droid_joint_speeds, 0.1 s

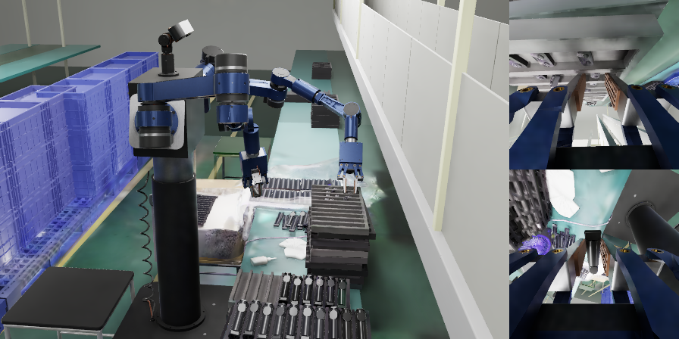R joints 3 40 -132 -94 -47 -9, 254 -80 226, 1 44 -90, -95 -29 -15, 20. L joints 9 72 -38 31 -56 82, 573 9 208, -2 -71 -71, 100 -2 -1, 27. Camera 430 -1775 928, -10 93 -34, 99 11 0

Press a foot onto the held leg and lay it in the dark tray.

[0.00, 0.00, 0.00, 0.00, 0.00, 0.00, 1.00, 0.00, 0.00, 0.00, 0.00, -0.01, 0.00, 0.70]
